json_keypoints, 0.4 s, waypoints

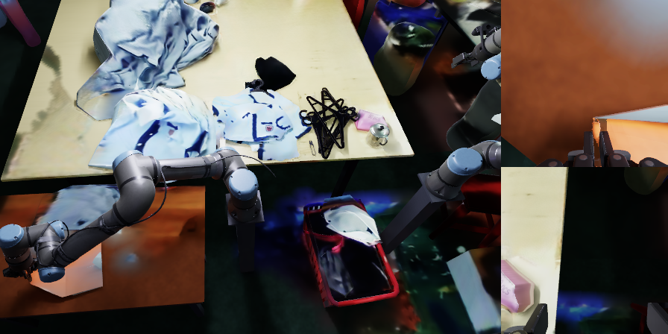R 371 -536 490, 46 -1 -89, 1 -100 2, 87. L -198 1386 80, -12 30 -95, 42 -85 -32, 9. Camera -671 527 1400, 56 -7 -83, -12 -99 0
{"right": {"points": [316.0, -534.7, 596.4, 370.4, -482.6, 488.7, 371.6, -589.6, 490.7]}, "left": {"points": [-183.5, 1349.9, 193.0, -191.7, 1373.8, 74.8, -203.8, 1398.6, 84.2]}}

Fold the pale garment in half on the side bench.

{"right": {"points": [316.0, -534.7, 596.4, 370.5, -482.3, 488.7, 371.6, -589.9, 490.7]}, "left": {"points": [-175.9, 1367.9, 161.1, -188.2, 1397.1, 44.9, -197.0, 1413.8, 51.7]}}
